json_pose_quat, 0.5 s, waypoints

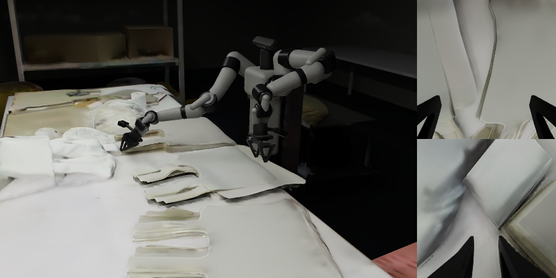R 638 -251 45, 57 -35 -74, -69 -70 -20, 25. L 203 392 186, 2 17 -99, 7 98 17, 89. Camera 937 1751 820, -33 -88 -34, -94 35 0
{"right": {"position": [0.638, -0.251, 0.045], "rotation": [0.046, 0.850, -0.387, 0.355], "gripper": 0.025}, "left": {"position": [0.203, 0.392, 0.186], "rotation": [0.006, 0.036, 0.996, 0.085], "gripper": 0.089}}

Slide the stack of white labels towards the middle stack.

{"right": {"position": [0.636, -0.258, 0.037], "rotation": [0.047, 0.847, -0.392, 0.355]}, "left": {"rotation": [0.006, 0.035, 0.996, 0.084], "gripper": 0.090}}
